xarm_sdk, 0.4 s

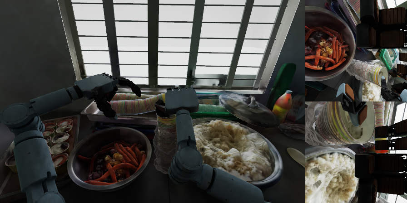R 582 -80 316, 37 -4 -93, -83 44 -35, 34, tips -73 -75 107, -77 -117 114, -55 -131 112, -14 -81 61, 5 -92 53. L 514 116 367, 7 -23 -97, 87 -46 17, 115, tips -79 57 118, -103 184 107, -80 198 102, -12 82 61, 8 92 53. Base. Camera 50 -1 617, 90 0 -44, 0 -100 0
right.set_servo_cartesian([582.5, -80.4, 315.7, -159.5, 7.3, -115.3])
right.set_gripper_position(200)
right.move_thumb(-73.1, -74.8, 106.7)
right.move_index(-76.7, -117.1, 113.6)
right.move_middle(-55.1, -130.7, 112.4)
right.move_ring(-14.0, -81.3, 61.5)
right.move_little(5.4, -91.9, 52.7)
left.set_servo_cartesian([513.6, 115.8, 366.9, 169.9, 9.6, 60.6])
left.set_gripper_position(666)
left.move_thumb(-79.2, 56.8, 117.9)
left.move_index(-103.5, 183.7, 107.2)
left.move_middle(-80.0, 198.5, 102.0)
left.move_ring(-12.0, 82.3, 61.3)
left.move_little(8.3, 91.6, 52.8)
base.move(0.0, 0.0, 0.0)

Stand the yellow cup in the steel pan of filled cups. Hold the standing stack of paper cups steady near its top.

right.set_servo_cartesian([589.2, -99.8, 329.2, -168.3, 14.6, -113.7])
right.set_gripper_position(213)
right.move_thumb(-73.1, -75.1, 106.5)
right.move_index(-76.4, -116.4, 113.3)
right.move_middle(-55.1, -130.8, 112.5)
right.move_ring(-14.1, -81.5, 61.7)
left.set_servo_cartesian([513.7, 116.0, 366.8, 169.9, 9.7, 60.6])
left.set_gripper_position(673)
left.move_thumb(-78.4, 57.4, 117.5)
left.move_index(-103.2, 183.2, 107.5)
left.move_middle(-80.0, 198.4, 102.1)
left.move_ring(-12.0, 82.3, 61.1)
left.move_little(8.3, 91.7, 52.8)
